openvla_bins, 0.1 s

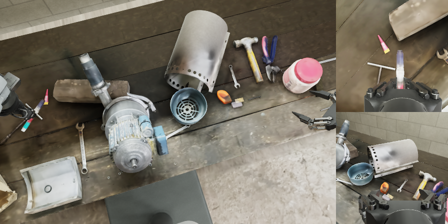R 416 -30 847, -58 -39 71, 67 -72 15, 89. L -484 10 984, -5 21 98, 87 49 -6, 16. Camera 1073, 0 -26 -97

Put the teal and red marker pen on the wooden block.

128 128 128 128 128 128 255 131 122 130 129 129 133 0
